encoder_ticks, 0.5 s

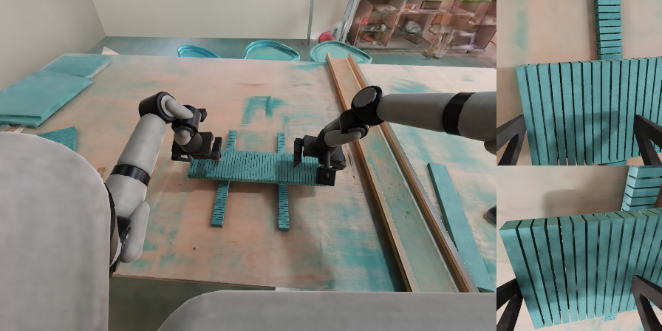R joints -64 29 -74 -64 -56 -42 -32, 560 -123 76, 20 15 -97, 7 98 17, 90. L joints -20 18 -5 -92 53 83 20, 581 187 84, 32 -20 -92, -14 -98 17, 90. Torso joints 678. Base. Camera 66 58 585, 70 0 -72, 1 -100 1
1323,2373,1210,1321,1412,1575,1681,90,1816,2254,1995,998,2656,2995,2271,90,678,0,0,2048

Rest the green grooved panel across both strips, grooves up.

1360,2319,1238,1403,1333,1549,1722,89,1830,2247,1978,1030,2600,2959,2229,90,678,0,0,2048
